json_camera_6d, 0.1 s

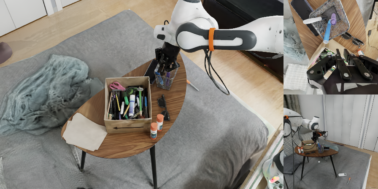R 88 -101 1189, -25 67 70, 62 66 -42, 19. Camera 1054, 0 -61 -79
{"arm": {"position": [0.088, -0.101, 1.189], "rotation": [0.744, -0.328, 0.582, 0.621, 0.661, -0.421], "gripper": 0.019}}

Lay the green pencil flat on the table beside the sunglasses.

{"arm": {"position": [0.043, -0.068, 1.170], "rotation": [0.435, -0.634, 0.639, 0.897, 0.367, -0.247], "gripper": 0.019}}
